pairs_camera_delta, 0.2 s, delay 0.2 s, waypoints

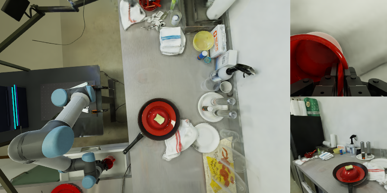R -341 537 1101, 1 6 100, -90 -43 3, 5. Camera 1046, 0 -6 -100

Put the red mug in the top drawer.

position x=+0 y=+2 z=+36 rotation rx=+0.1 ry=+0.0 rz=+0.0 grip=-5
